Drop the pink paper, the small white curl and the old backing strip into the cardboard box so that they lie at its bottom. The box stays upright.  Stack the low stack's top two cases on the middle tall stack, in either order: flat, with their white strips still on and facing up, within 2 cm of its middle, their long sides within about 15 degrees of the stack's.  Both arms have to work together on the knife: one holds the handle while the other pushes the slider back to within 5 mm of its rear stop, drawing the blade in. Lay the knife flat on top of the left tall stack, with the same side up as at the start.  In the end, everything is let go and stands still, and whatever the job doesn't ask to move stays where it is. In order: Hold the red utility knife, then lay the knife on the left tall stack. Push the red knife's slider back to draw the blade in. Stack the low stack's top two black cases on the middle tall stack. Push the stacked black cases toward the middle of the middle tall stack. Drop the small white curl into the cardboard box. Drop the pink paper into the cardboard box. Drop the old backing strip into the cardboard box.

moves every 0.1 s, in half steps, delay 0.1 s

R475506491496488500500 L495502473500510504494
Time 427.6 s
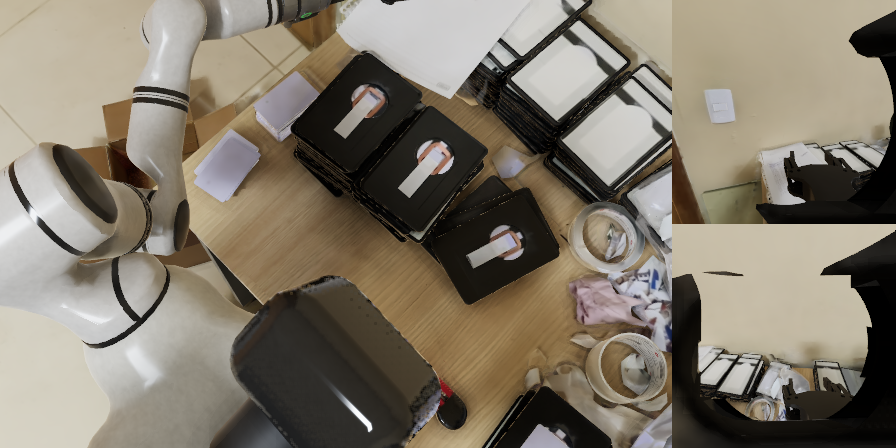C572 R620694299550560563578502437062e550679218 L525692399584526546548501412062e447683310

R450514482490474501500 L490504445499520508494
R438520475488470501500e523496438 L485506436501524512491
R440518475488470501500e528492433 L485506436501524512494e449496504
R445520472488470501500 L487506436501524510491e445494506
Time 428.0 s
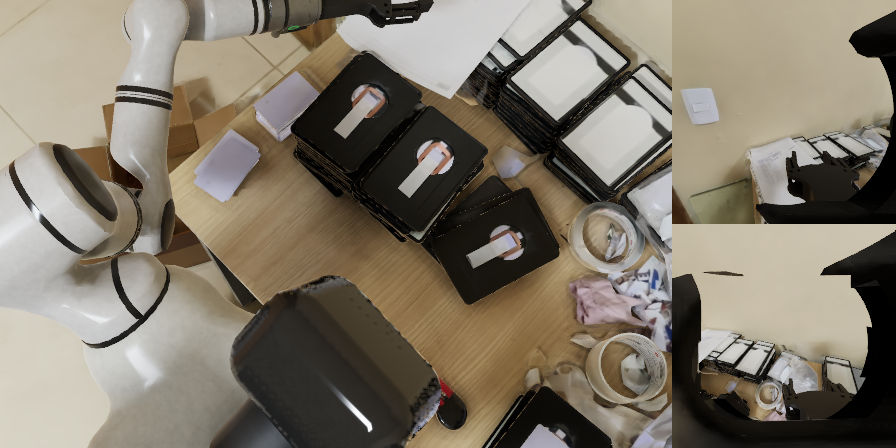C572 R609696296538564567588499452062e552679211 L524693388589532534535503406054e443683310

R443518472488470499500 L481506439501522510493
R438520475488470501495 L483506438501522512491
R440520475488470501495e517486460 L485506436501524512494
R440518475488470501495e518486462 L485506436501524510491
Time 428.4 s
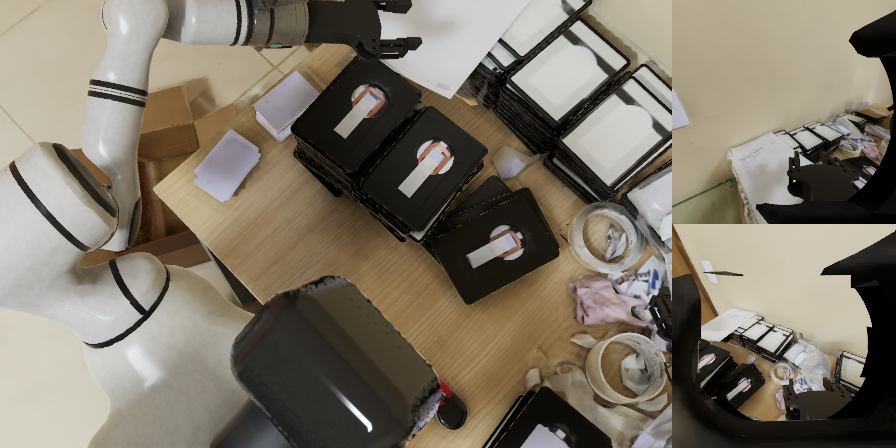C572 R597700291522570568596496473059e555677203 L521694375590538519518505402043e435681311

R441518473486470498500 L485506436501524510493e463488508
R440518475488470499500 L485506434501524512490e463486510
R438518477488470501500 L483506438501522512493
R440518475488472501500 L485506436501524510491
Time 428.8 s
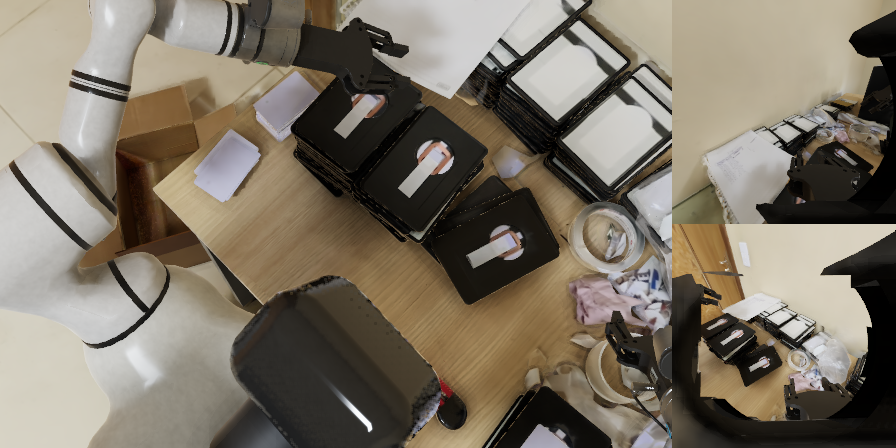C572 R584704287508575565600494495056e558675198 L519696361589545503501506400032e429679313

R438516477488470501500 L485506434501524510494
R438516475488468501495 L485504436501524512491
R440516477488468499495 L485506436501524512493
R440516477488470499500 L487504436501524510491
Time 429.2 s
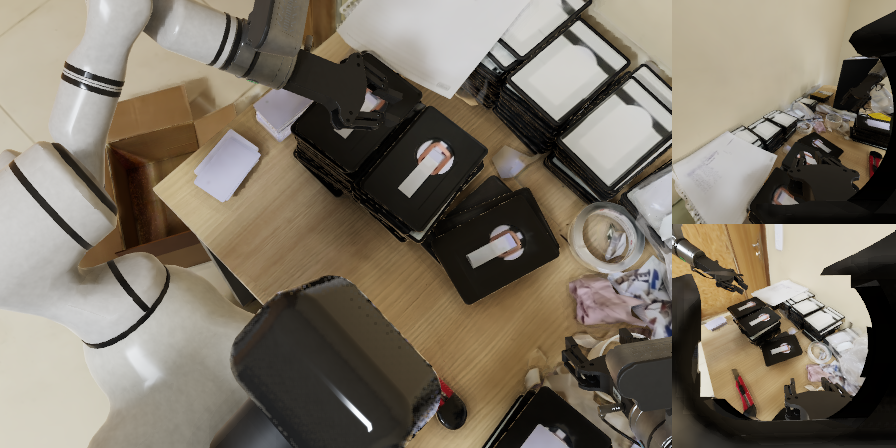C572 R571707282494581559598494518053e560673196 L516697347585552488483505402022e426678315

R440518479488470501500 L487504434501524510494
R444520480488468501500 L487508436501524510491
R448520480490468501500 L489510438501524510494
R450522480490470501500 L491514439501524512494
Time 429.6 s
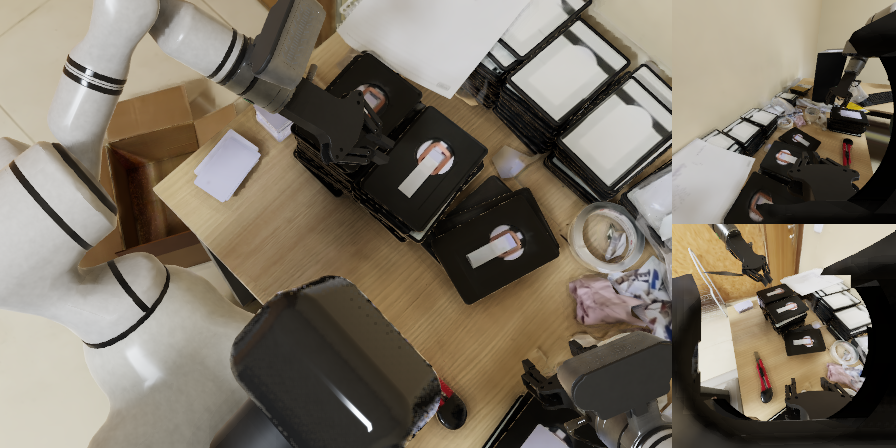C572 R559711277482585549592497540052e562672197 L513699334577558474466504406011e425676317

R454526481488470501500 L492516441501526510500
R454532483492474499500 L494522445501522510492
R452538483496480500500 L496524447501518508495
R454546483498484500500 L498528449501514506500
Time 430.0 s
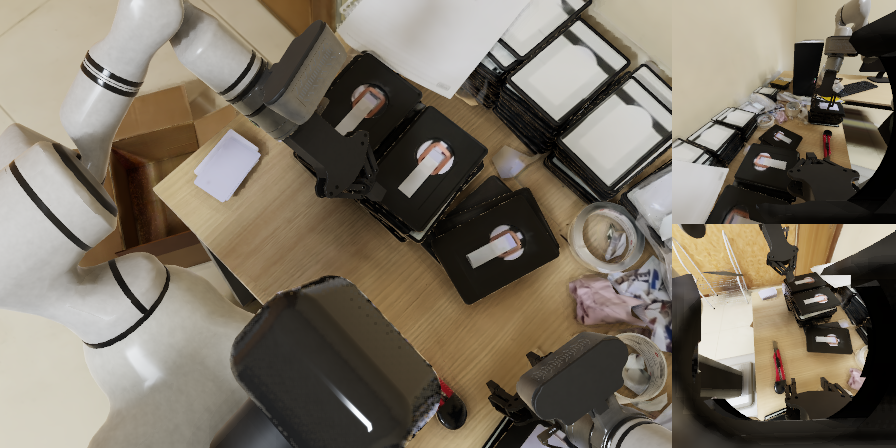C572 R549717273473588538582500557052e562672198 L512703322567564462451501413000e426676318

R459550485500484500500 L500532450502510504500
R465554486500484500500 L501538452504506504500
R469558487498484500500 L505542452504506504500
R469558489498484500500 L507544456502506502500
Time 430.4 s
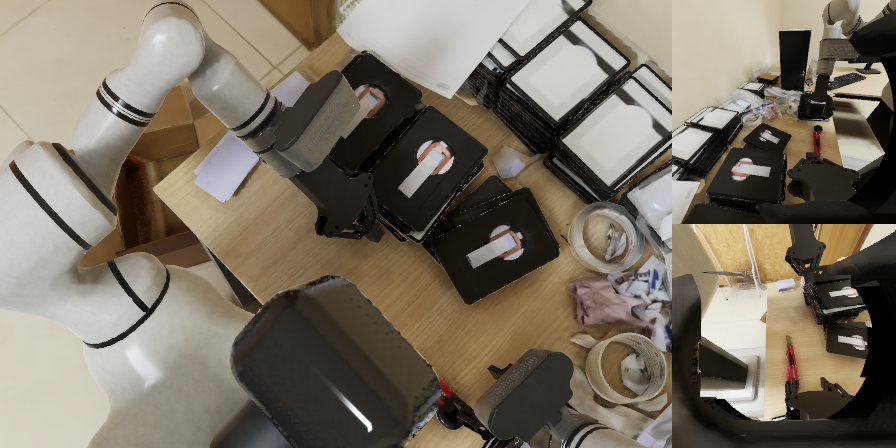C572 R541728270469589534573499568052e556675195 L511710311561567459444500417000e427679313

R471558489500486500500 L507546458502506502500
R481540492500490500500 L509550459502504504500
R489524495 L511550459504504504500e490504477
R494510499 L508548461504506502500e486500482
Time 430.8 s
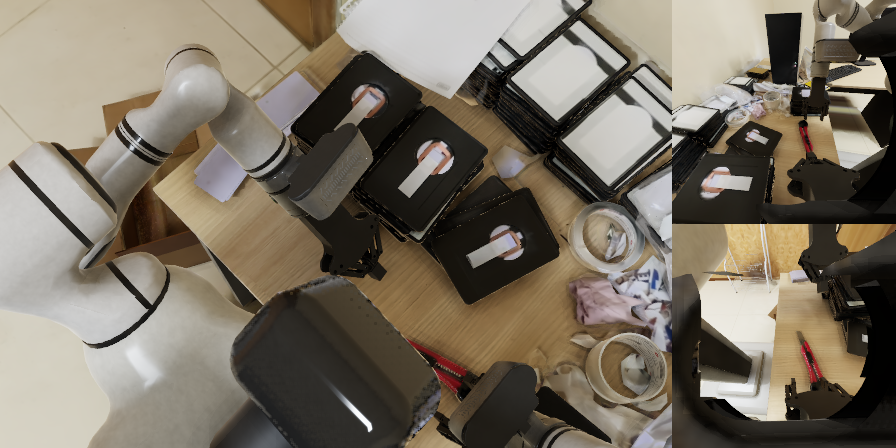C572 R536737268466589531567500574052e552677193 L513720302557570457440500420000e428681306

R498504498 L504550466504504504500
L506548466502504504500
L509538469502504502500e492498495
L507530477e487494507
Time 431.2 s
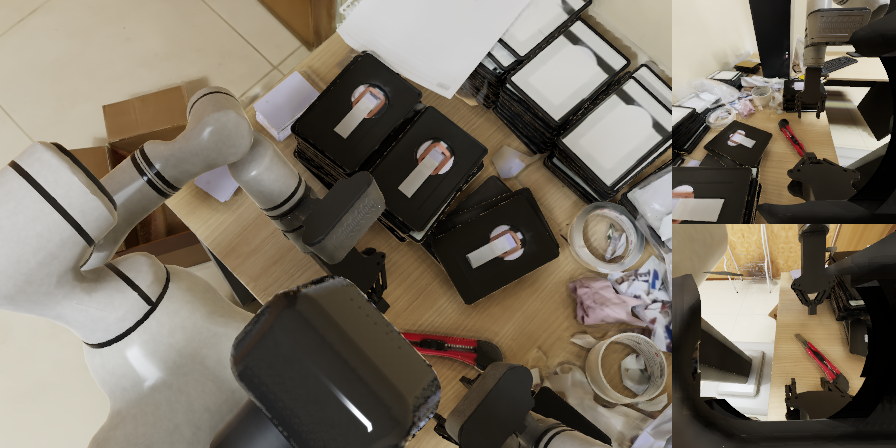C572 R536738268466589531567500574052e551677193 L514730294553572456436500423000e427682302

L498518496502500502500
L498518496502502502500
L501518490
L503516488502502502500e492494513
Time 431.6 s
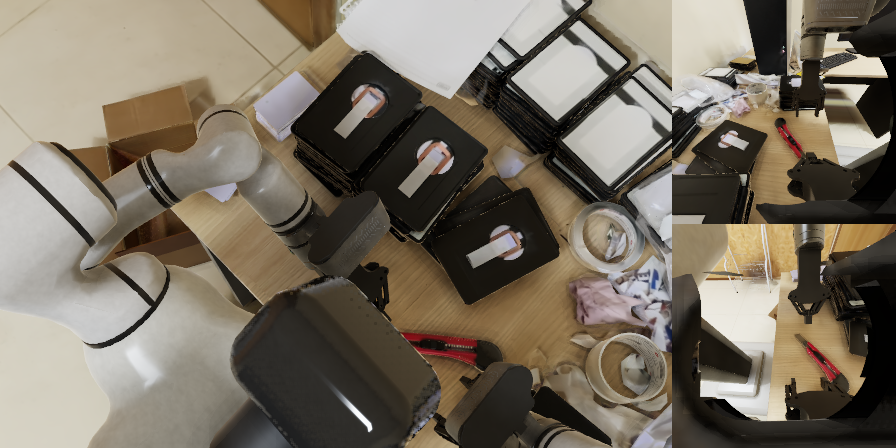C572 R536738268466589531567500574052e551677193 L514734291552573456435500424000e425681303

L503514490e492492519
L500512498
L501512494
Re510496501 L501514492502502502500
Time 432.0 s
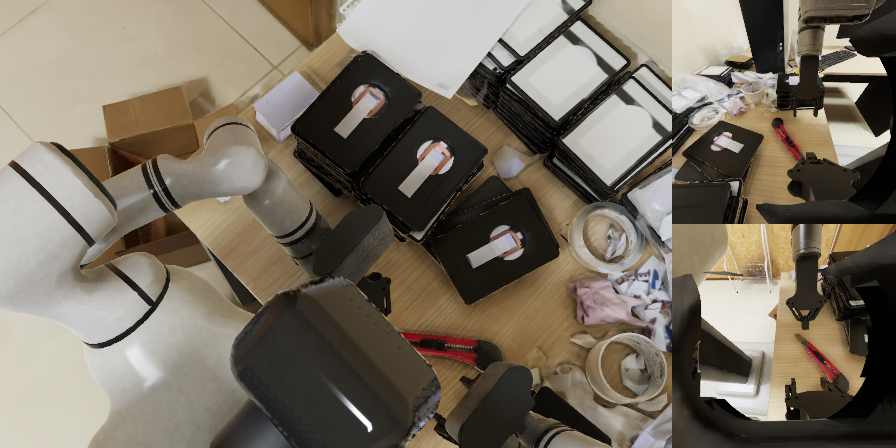C572 R536738268466589531567500574052e551677193 L515736289551574456434500425000e424680304

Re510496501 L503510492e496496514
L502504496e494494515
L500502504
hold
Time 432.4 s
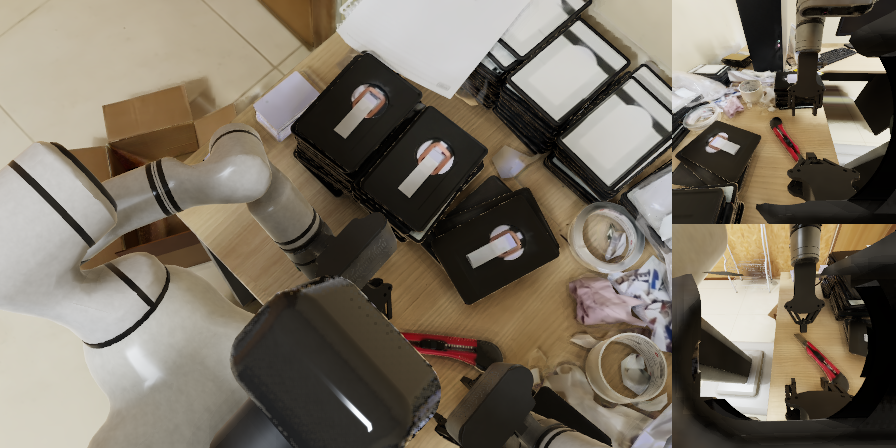C572 R536738268467589531567499574052e552677193 L515738287550574456433500425000e424680305

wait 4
R506502515500484500500 L506502501498486500500
R515504528500470500500 L512504501498470498500
R522500539500466500500 L516504500498464498500
R520500536500466500500 L518504500498464498500e476496445
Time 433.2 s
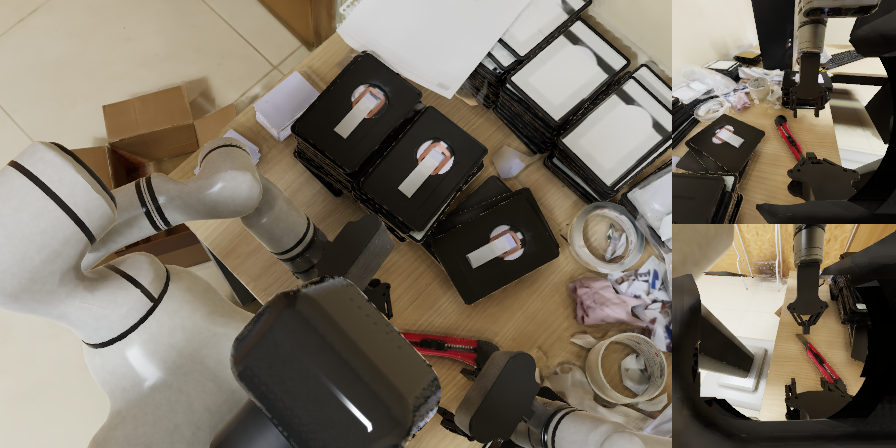C572 R538739271462589525556500583052e558675199 L516739288556574462444500417000e421680299

R520500538500466498500 L518502502500466498500e477492451
R520502536500466498500 L513502508502466498500
R511498525502480500500 L510502505500480498500
R508498523502482500500 L510500501498484498500e492494483
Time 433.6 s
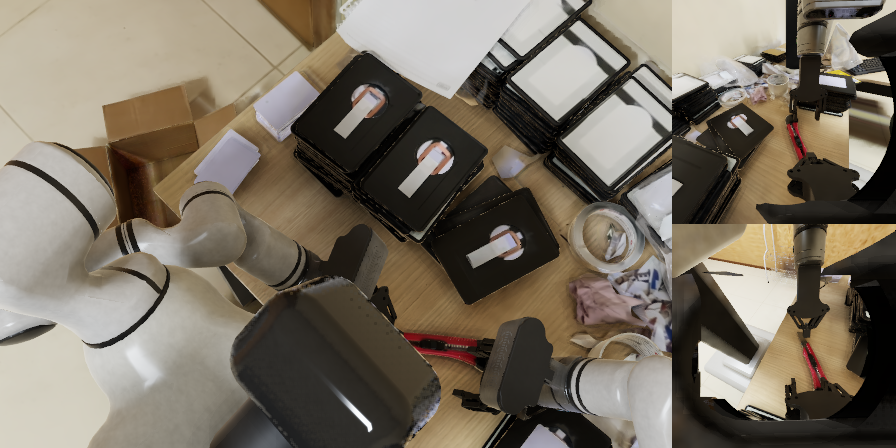C572 R542740277458589516535500594052e565670213 L519740288563573476464500407000e418679288

R510502521500478500500 L510500503500480498500e490494485
R509498525500480500500 L506502505502482500500
R504496517500488500500 L503502506502490500500
R503498512500490500500 L506498503
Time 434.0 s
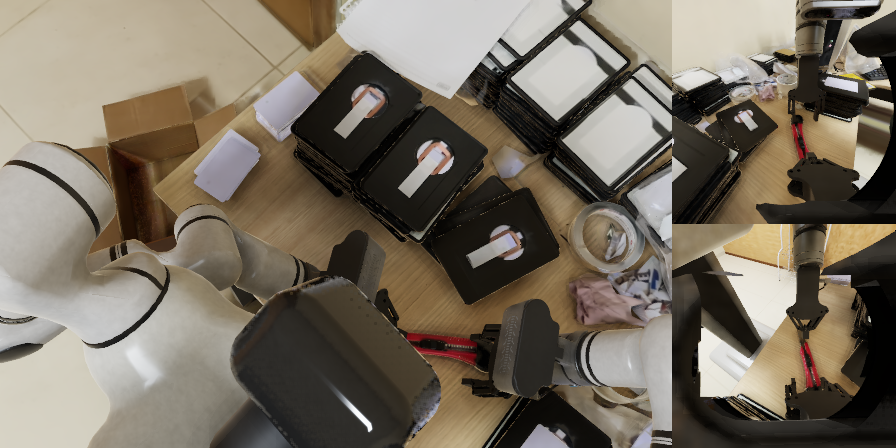C572 R544741281456589510523501597052e568666222 L521740288566573483475500403000e416678284

R503500512502488500500 L504496502e491498527
R504500515502488500500 Le488498533
R504500517500488500500 L497500506
R506500517500486500500
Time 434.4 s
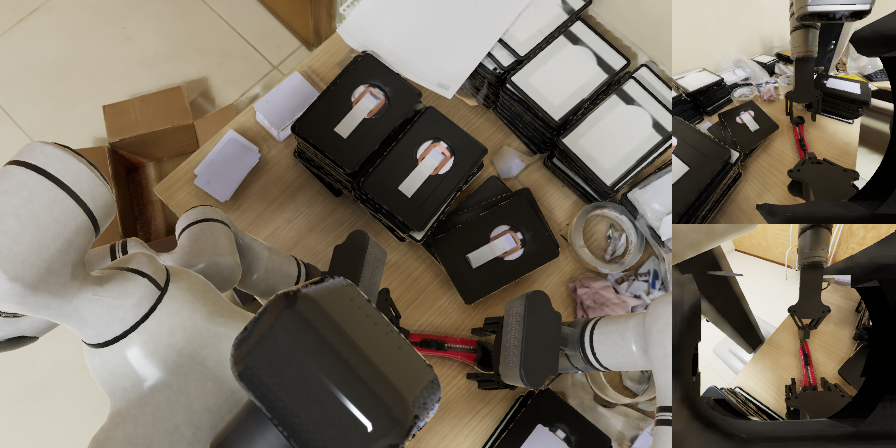C572 R545741283456589506515501599052e568664227 L521740288566573484476500403000e415678286

R502498514502490500500
R499498508 Le493498523
R498498504 Le493498523
hold
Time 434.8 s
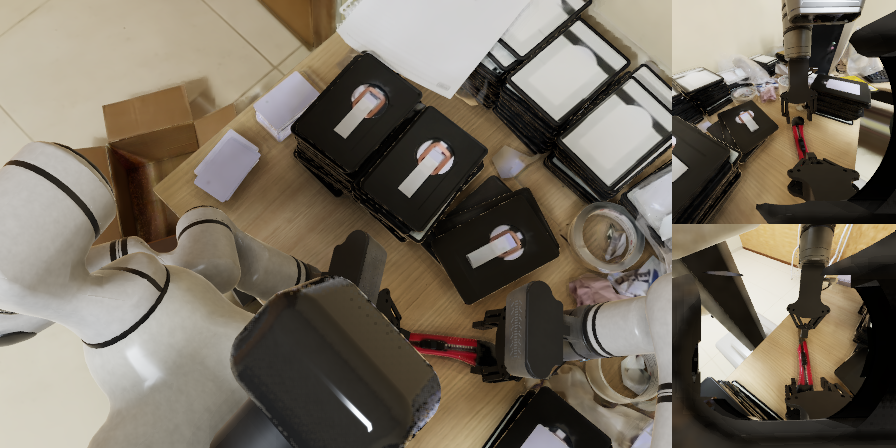C572 R546741285456589504510501600052e568662231 L521740288567573483476500403000e415678287

hold
hold
R494504501 L504502498
R492508501500500502500 L508506499
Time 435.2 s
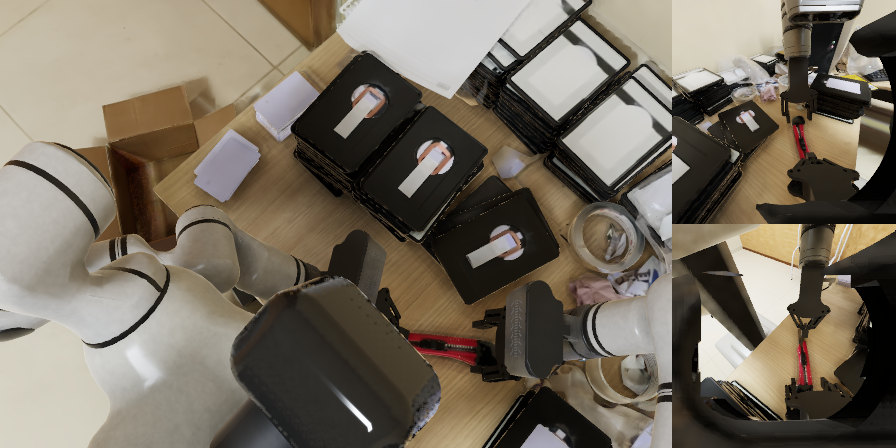C572 R545741285455589504510500600052e568662231 L521740288566573484476500403000e415678288

R492510499 L508506499
R492510499500500502500 L510504497498500498500e500500520
R492512501 L510506497e497500524
R494512497500502502500 L504508500
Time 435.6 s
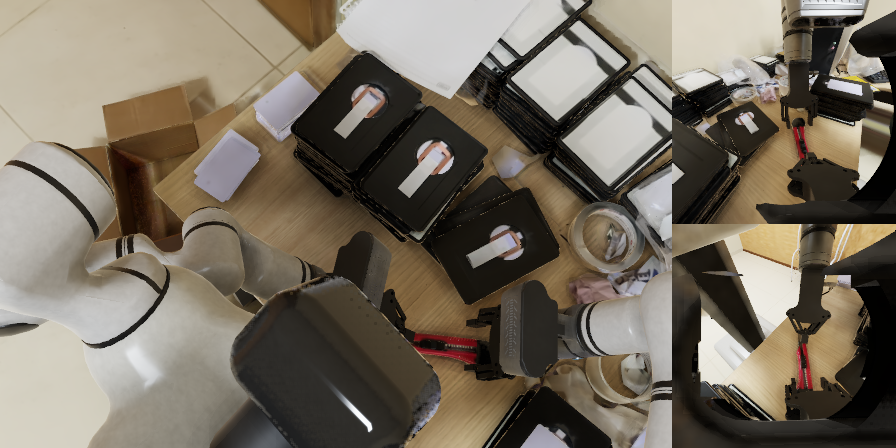C572 R544742286454589505510500600052e567663232 L523741288567572483476500403000e416678290

R494512497 L506506501500500498500
R494514497 L508508499
R494512499 L506506497
R496514498 L508504497498500498500e502500520
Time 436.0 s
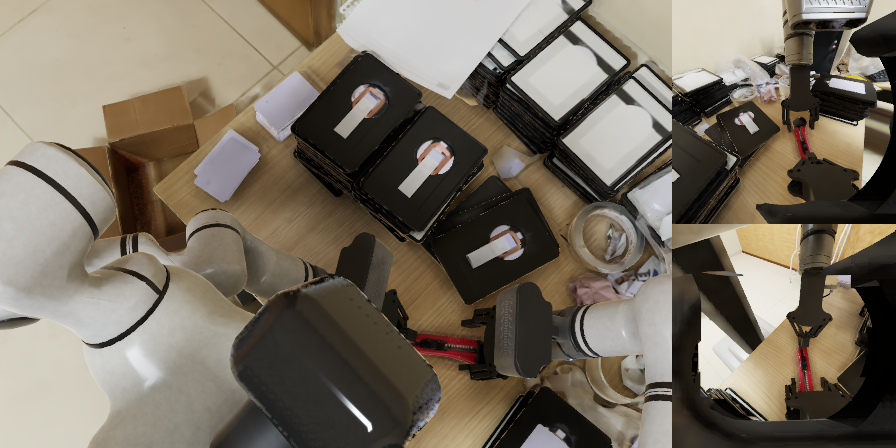C572 R542744286453588505511500599052e566664232 L524742288568572484476500403000e416678292

R496516498 L510504499e501500524
R498514496 L504508502
R498514496 L502504500
R498516496
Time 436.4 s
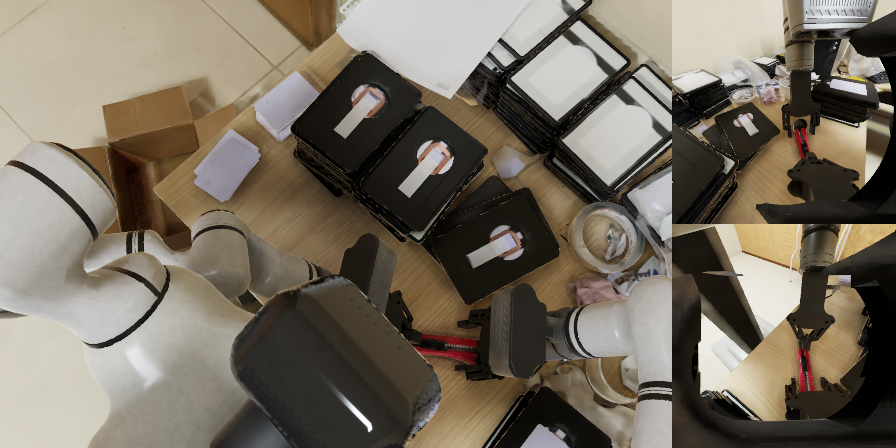C572 R542747286453588505511500599052e565664232 L526743288568571483476500403000e416678294

R498514498e504496500
R500510498e506494501
R504504500 Le498498516
R504504498 Le496496518
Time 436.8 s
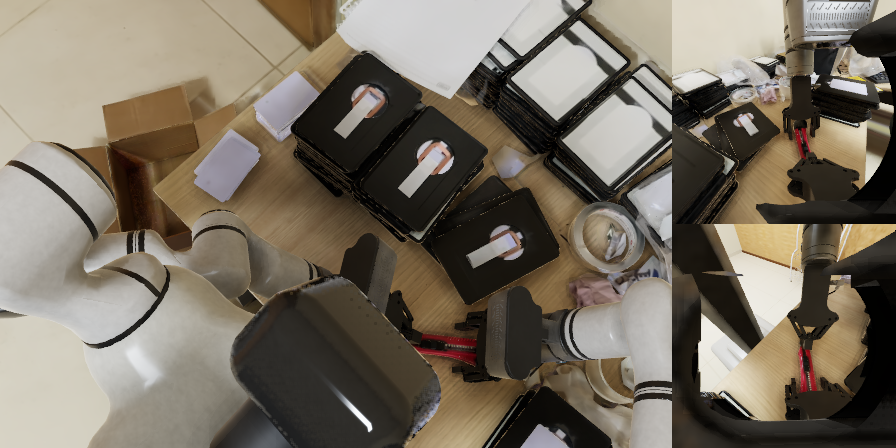C572 R541749286453588505511500599052e565664232 L526743288569571483476500403000e416678294

R504504498 L498502504
R504504498
R502504500
R502504500
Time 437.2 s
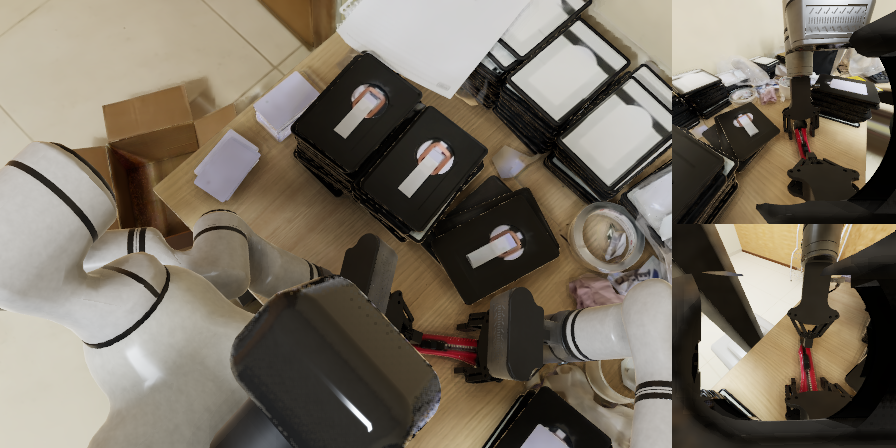C572 R542750285453588505511500599052e565664232 L526743288568571483476500403000e416678296

hold
R502502498
R502502500
R504504500
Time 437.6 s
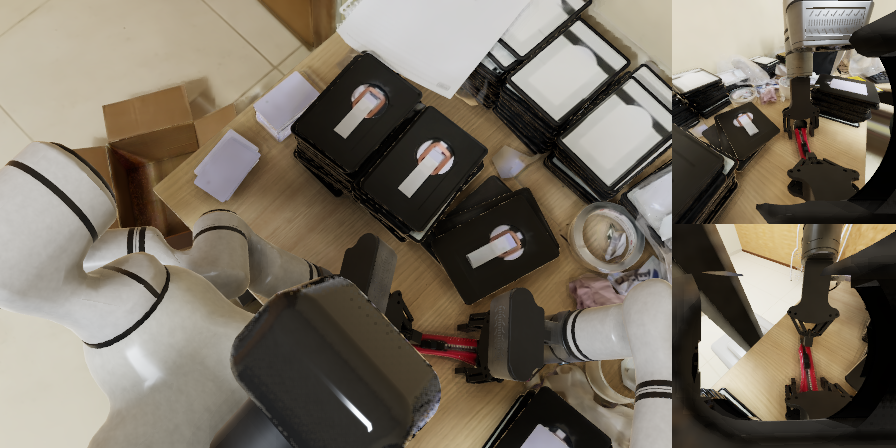C572 R542750285453588505511500599052e565664233 L526743288568571483476500403000e416678297

R500500500
hold
hold
R502502496
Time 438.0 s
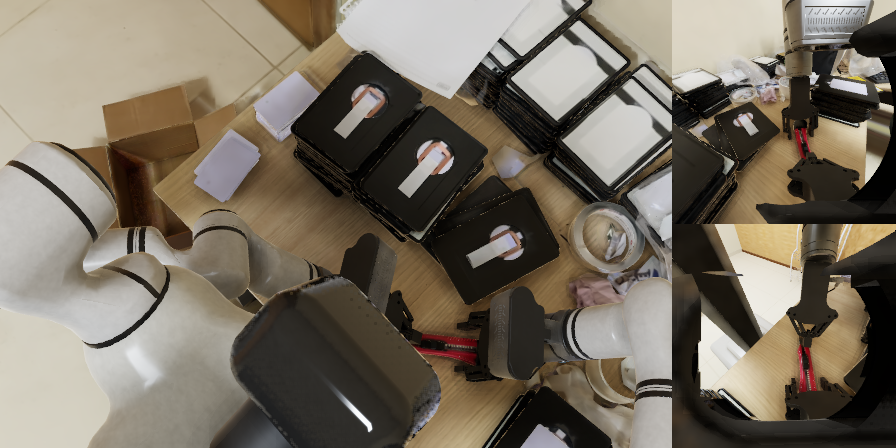C572 R542750286453588505511500599051e565664233 L526743288568571483476500403000e416678297

R502502496
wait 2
R500498500500500500485 L500504500
R500496500500500500485 L500508500
R500498500500500500460 L502510498
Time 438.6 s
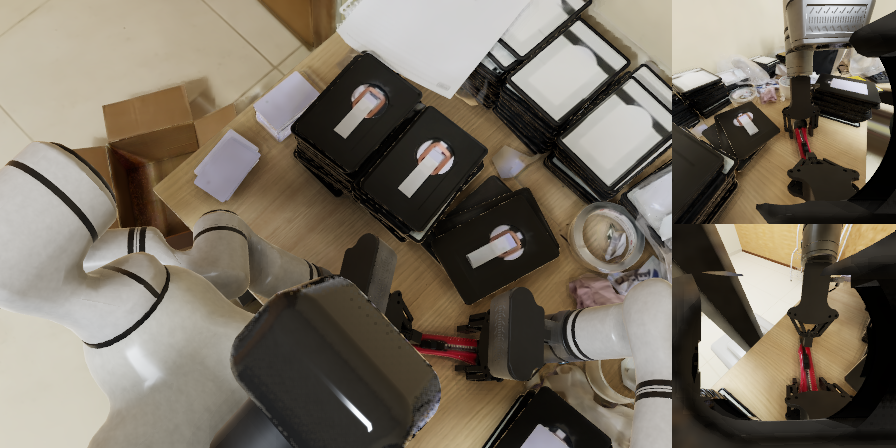C572 R542750286453588505511500599042e565664233 L526744288568571483476500403000e416678297

R500500500500500502461 L502508498
R500500500500500502466 L504508498
R500500500500500500466 L504508496
R500500500500500500466 L504504496
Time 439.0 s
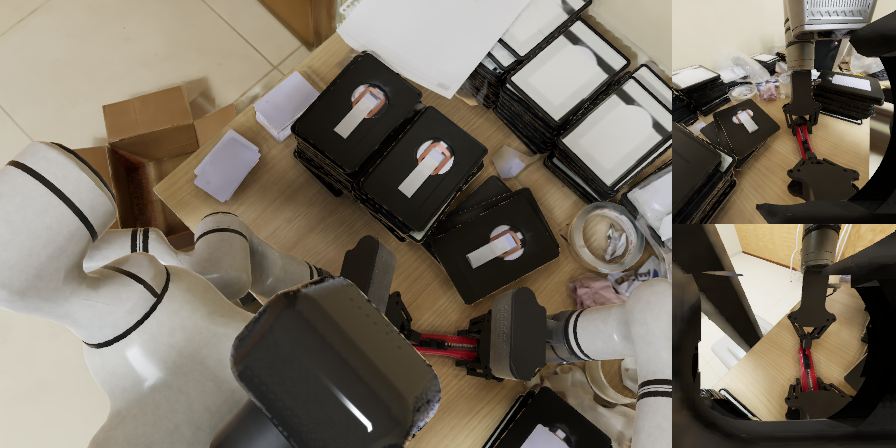C572 R542750286453588505511500599034e566663233 L525746288568571483476500403000e417678297

L504498496e501500510
L504496498e501498510
hold
hold
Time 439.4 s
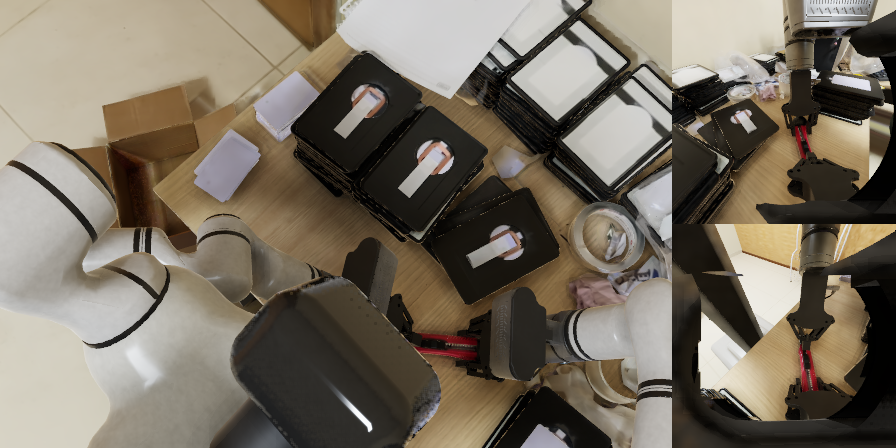C572 R542750286453588505511500599034e566663233 L526746288568571483476500403000e417678298

hold
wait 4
L504502500
L510504501
L506504501
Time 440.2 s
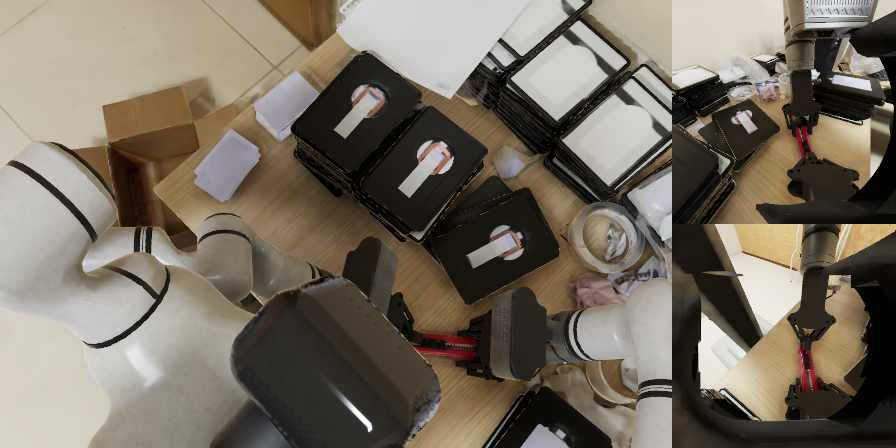C572 R542750286453588505511500599034e566663233 L526746288568571483476500403000e417678298

hold
L498504500
L498504500
L496506500
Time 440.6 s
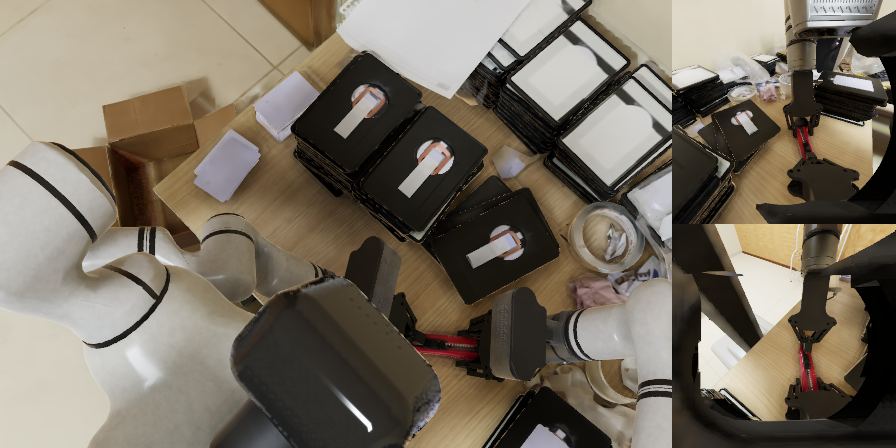C572 R542750286453588505511500599034e566663233 L527747288569571483476500403000e418679299

L496506500e496496514
L496506502e494496513
L497504506
L498504504
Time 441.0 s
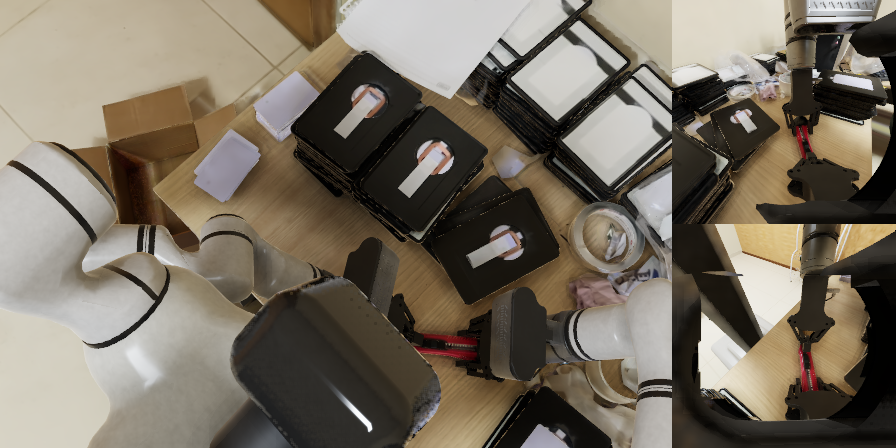C572 R542750286453588505511500599034e565663233 L527747288568571483476500403000e417678300

L496504502
L496506502
L496506500
L496504500
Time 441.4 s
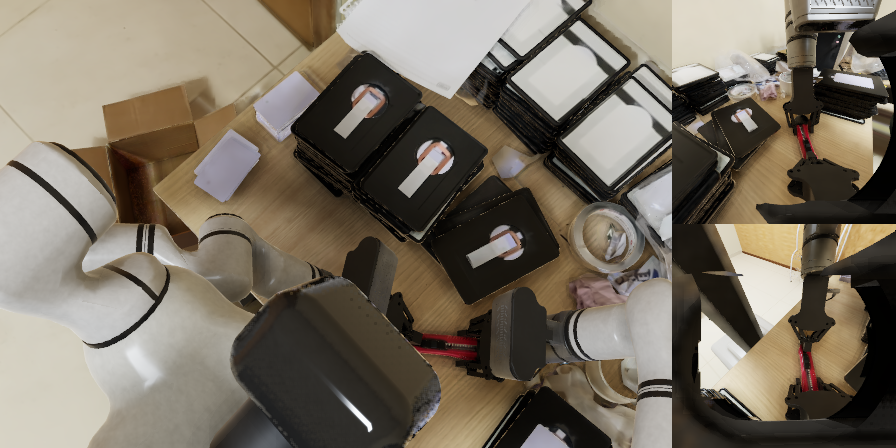C572 R542750286453588505511500599034e565663233 L526748288569571483476500403000e417678300

L498504500
L498504500
L498504500
L498504500
L500500500
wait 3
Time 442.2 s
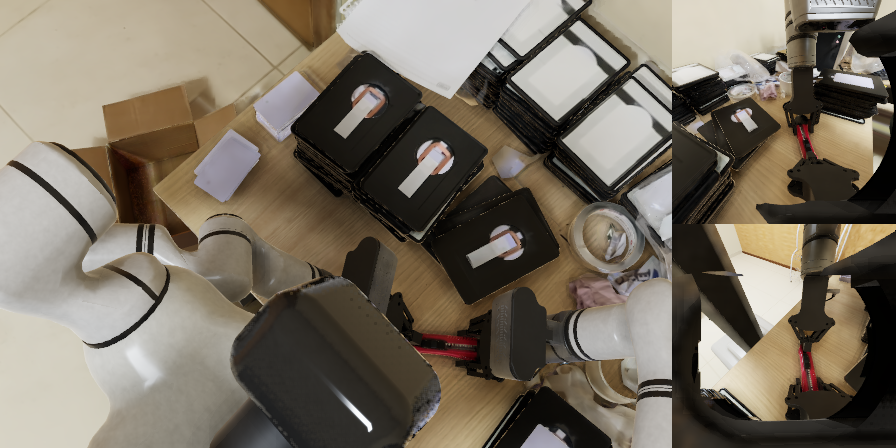C572 R542750286453588505511500599034e565663233 L526748288569571483476500403000e417678300

L506500499
L510500497
L515500496
L516500498
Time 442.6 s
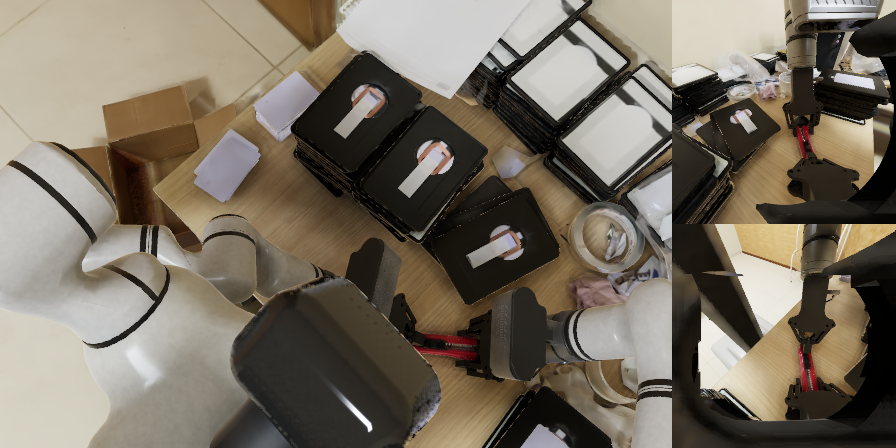C572 R542750286453588505511500599034e565663233 L527748288568571483476500403000e418679300

L512500497
L512500499
L514500500
L514500500
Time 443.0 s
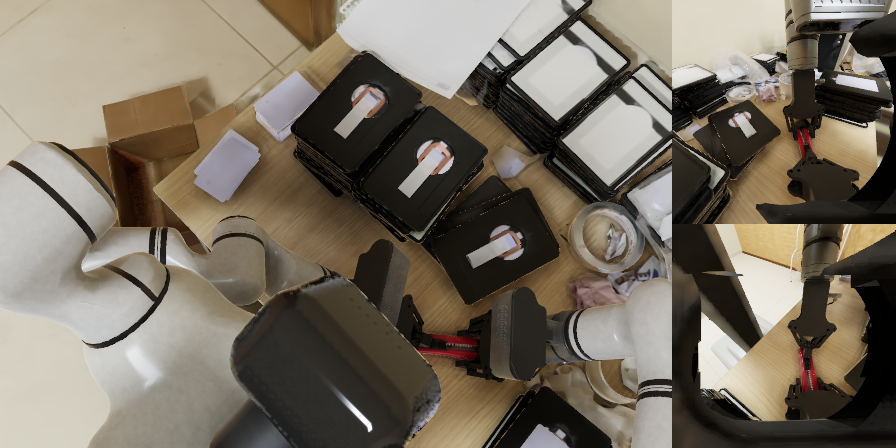C572 R542750286453588505511500599034e565663233 L530748288568571483476500403000e421680300

L514500498e510502515
L516500498e512502515
L512500499
L512500499
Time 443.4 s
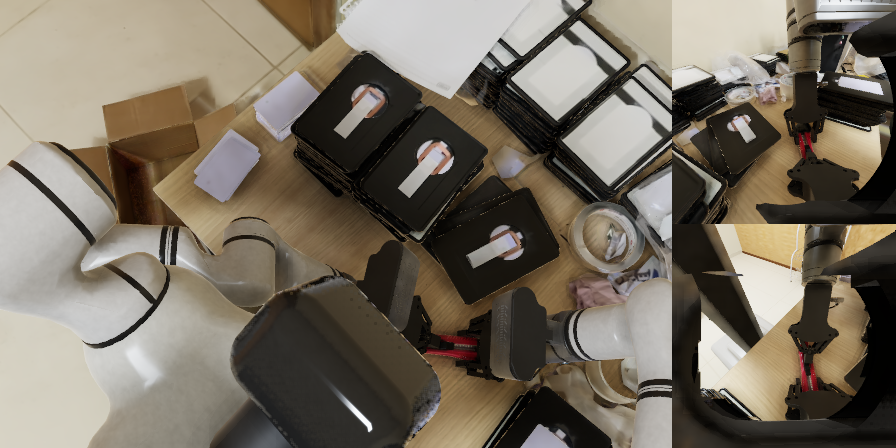C572 R542750286453588505511500599034e565663233 L533748287568571483476500403000e423681301

L516500498
L514500498
L514500498
L514500498e513502513
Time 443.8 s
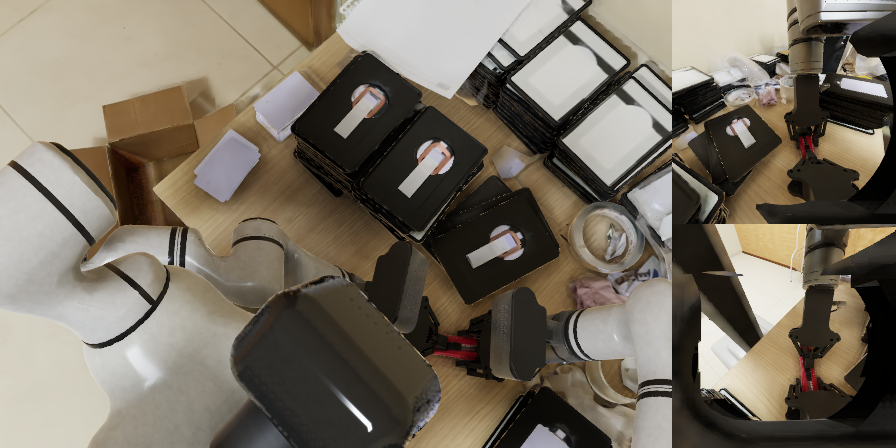C572 R542750286453588505511500599034e565663233 L535748287568571483476500403000e426681302

L514500498e512500515
L510500499
L510500499
L510500499
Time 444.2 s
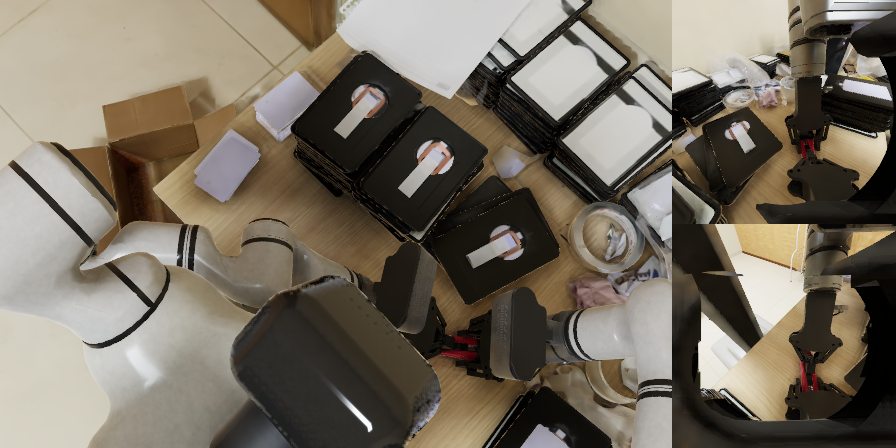C572 R542750286453588505511500599034e565663233 L537748287568571483476500403000e428682303

L508500499
L508500499
L508500499
L506500499e506498515
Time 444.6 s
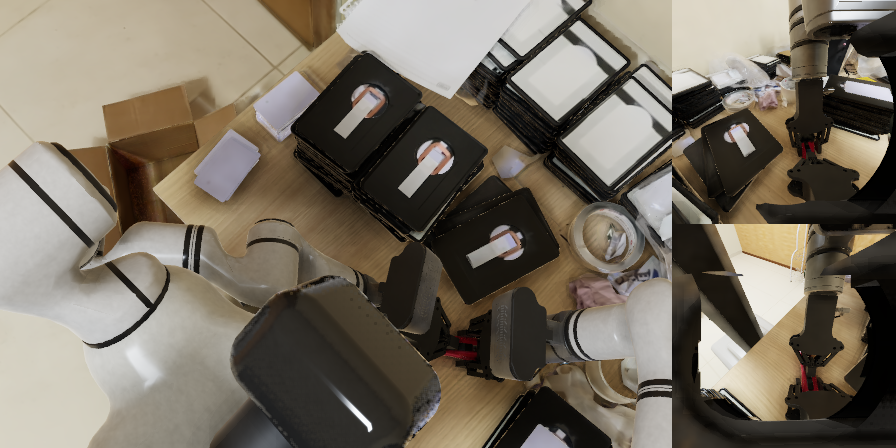C572 R542750286453588505511500599034e565663233 L539748287568571483476500403000e429682303

L500500500
L500500500500500500500
hold
hold
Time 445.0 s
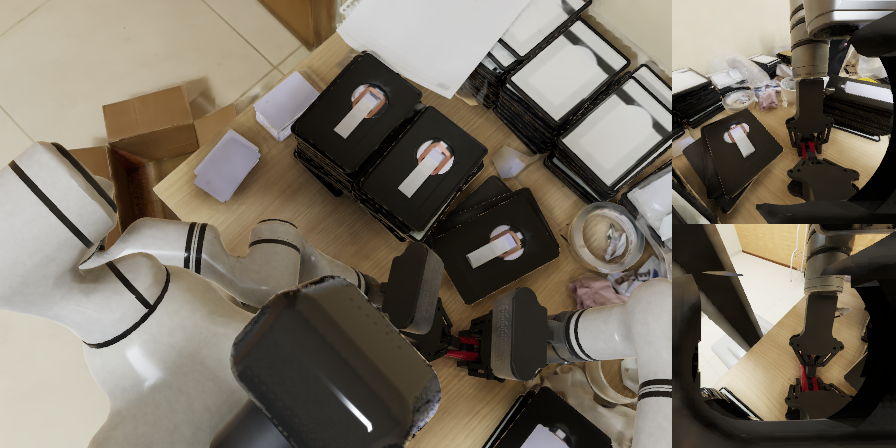C572 R543750285453588505511500599034e566663233 L539748287568571483477499403000e430682305

hold
hold
L487482507
L472464513502500502500
L485456530503502508500
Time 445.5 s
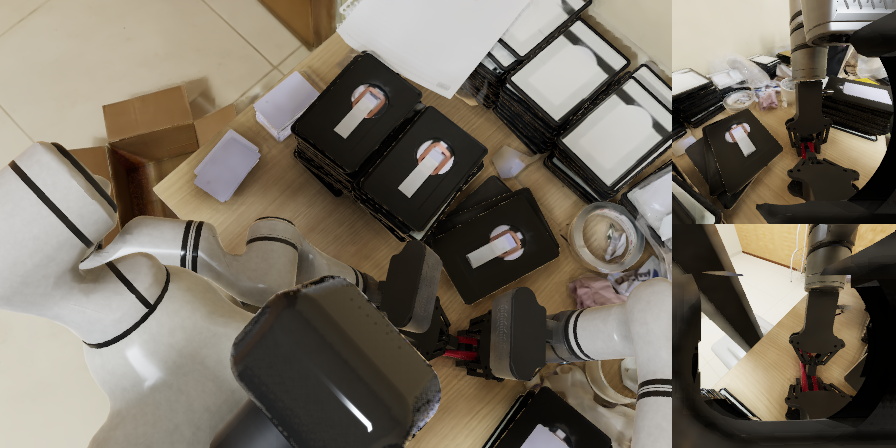C572 R542750286453588505511500599034e565663233 L537745287568571483477499403000e430681306

L501460544504504515500
L515452546506508515500
L515454542506508515500
L519456542504508515500
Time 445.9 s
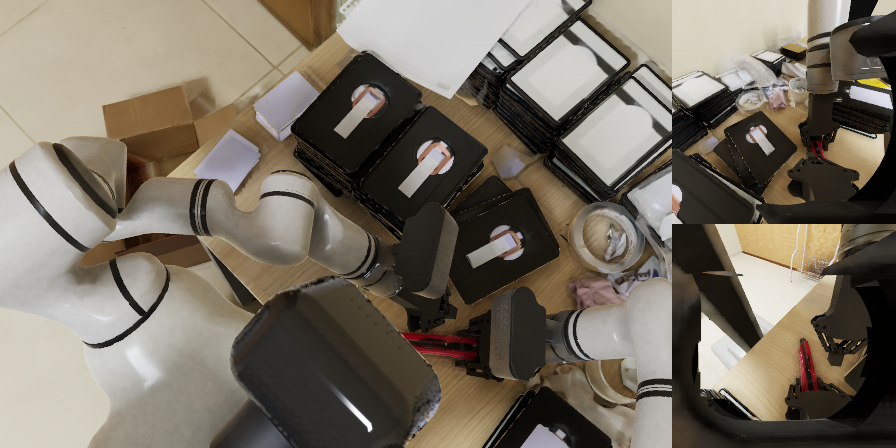C572 R542750286453588505511500599034e565663233 L537737297560579484475500403000e436679316

L519460542504508515500e572464572
R501494494 L523470545506506515500e572460562
R501486488 L527476549506504515500
R500488482500510500490 L533482546505490509500
